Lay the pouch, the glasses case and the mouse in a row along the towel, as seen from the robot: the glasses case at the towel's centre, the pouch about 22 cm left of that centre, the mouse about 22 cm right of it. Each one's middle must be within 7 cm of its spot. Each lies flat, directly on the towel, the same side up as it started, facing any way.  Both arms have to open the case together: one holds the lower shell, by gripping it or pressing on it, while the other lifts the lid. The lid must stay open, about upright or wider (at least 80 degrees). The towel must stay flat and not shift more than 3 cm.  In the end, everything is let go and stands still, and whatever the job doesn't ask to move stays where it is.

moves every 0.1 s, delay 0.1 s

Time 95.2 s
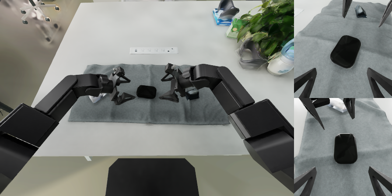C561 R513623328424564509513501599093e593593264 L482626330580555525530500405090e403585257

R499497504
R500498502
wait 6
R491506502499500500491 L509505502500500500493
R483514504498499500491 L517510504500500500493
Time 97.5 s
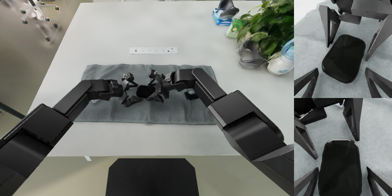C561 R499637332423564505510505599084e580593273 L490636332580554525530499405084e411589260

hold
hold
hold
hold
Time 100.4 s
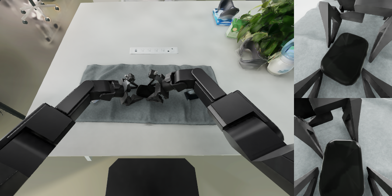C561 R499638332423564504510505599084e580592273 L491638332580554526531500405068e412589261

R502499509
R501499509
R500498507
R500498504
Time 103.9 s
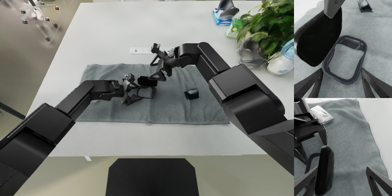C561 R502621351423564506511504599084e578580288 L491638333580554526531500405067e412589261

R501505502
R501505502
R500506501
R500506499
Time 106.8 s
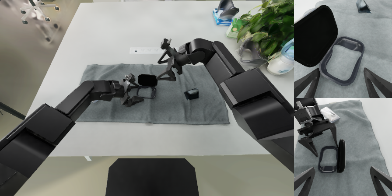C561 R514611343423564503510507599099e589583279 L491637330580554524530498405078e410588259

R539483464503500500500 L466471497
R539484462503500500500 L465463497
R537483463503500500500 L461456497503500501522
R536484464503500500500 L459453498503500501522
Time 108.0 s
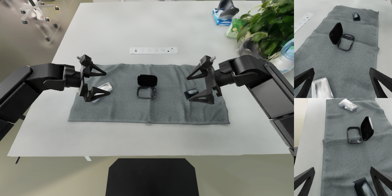C561 R537605316423564503509506599099e615583255 L460608325580555525531498405099e386571249

R502494503 L497492504
R502496502 L498491504
R502497501 L497493504
R502498501 L497495502
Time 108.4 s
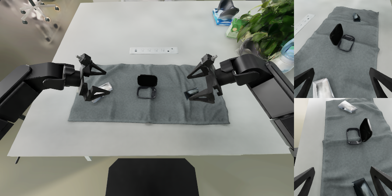C561 R537604317423564504510505599099e615583255 L460607326580555525530500405099e386571249

R501499501 L497498501
hold
hold
hold
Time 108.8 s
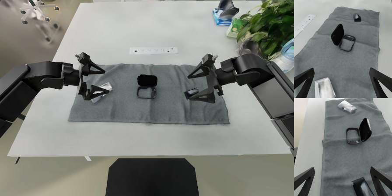C561 R538604317423564504510505599099e615582254 L459606326579555526531500405099e386570249

hold
hold
hold
hold
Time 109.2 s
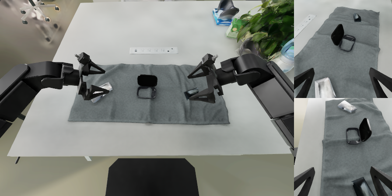C561 R538604317423564504510505599099e615582254 L459606326579555526531500405099e386570249

hold
hold
hold
hold
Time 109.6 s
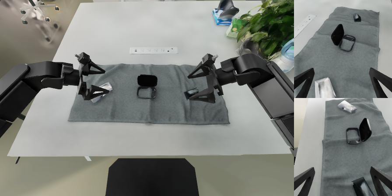C561 R538604317423564504510505599099e615582254 L459606326579555526531500405099e386570249

hold
hold
hold
hold
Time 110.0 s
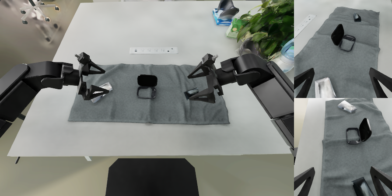C561 R538604317423564504510505599099e615582254 L459606326579555526531500405099e386570249

done
